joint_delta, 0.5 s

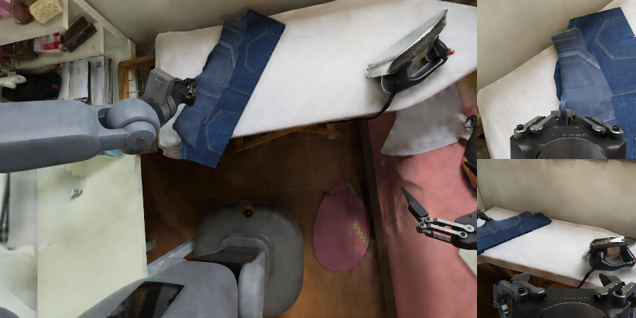R joints -128 50 109 123 51 -34 -52, 304 -437 276, 74 34 -58, 42 -91 0, 103. L joints 131 66 -73 -105 -125 9 -41, 573 67 92, 61 -10 -79, -47 -84 -25, 10. Camera 288 -195 748, 9 19 -98, 2 -98 -19

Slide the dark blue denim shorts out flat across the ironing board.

L497499502504506500502490
